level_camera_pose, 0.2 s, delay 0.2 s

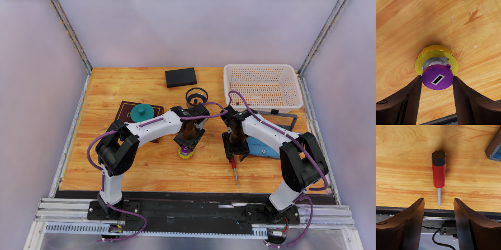R 180 913 373, 1 100 0, 99 -1 10, 39. L -18 916 430, 12 98 18, 84 0 -55, 41. Camera 976, -1 86 50, 100 2 0
R545728343501600500599499510039 L495729357512598518584500445041

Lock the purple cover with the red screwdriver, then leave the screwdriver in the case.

R545731343502600498599499510040 L495730357511598518583501445000
